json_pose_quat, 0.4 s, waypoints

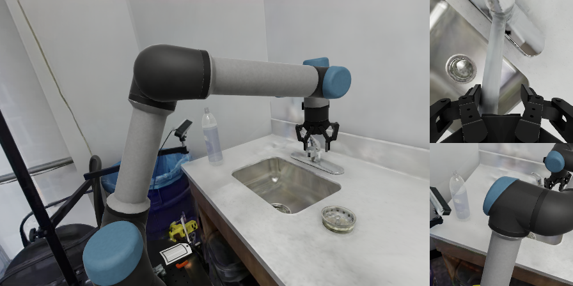R 690 21 127, 0 0 -100, 64 -77 0, 55. Camera 71 -441 452, 41 85 -33, 86 -48 -16
{"arm": {"position": [0.690, 0.021, 0.127], "rotation": [0.002, 0.940, 0.340, 0.000], "gripper": 0.055}}

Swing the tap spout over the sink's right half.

{"arm": {"position": [0.694, 0.015, 0.124], "rotation": [0.002, 0.934, 0.356, 0.001]}}
